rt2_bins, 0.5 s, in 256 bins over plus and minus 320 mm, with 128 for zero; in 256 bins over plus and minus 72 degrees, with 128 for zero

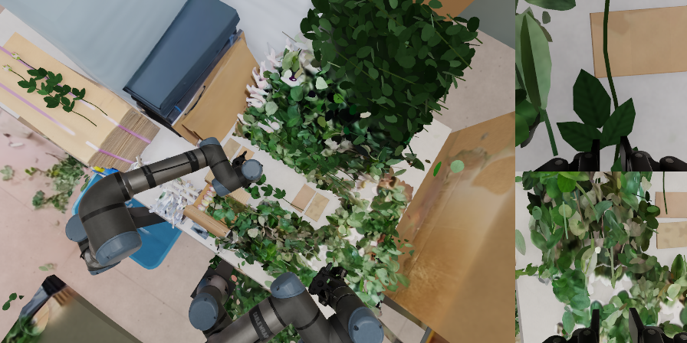R 389 -598 321, 5 3 -100, 100 -3 5, 30. L 565 -166 51, 0 1 -100, 100 -3 0, 21. Camera 485 -245 1186, 10 6 -99, 54 -84 0

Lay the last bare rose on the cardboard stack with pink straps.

0 128 128 128 128 128 128 166 132 128 151 128 128 128 194
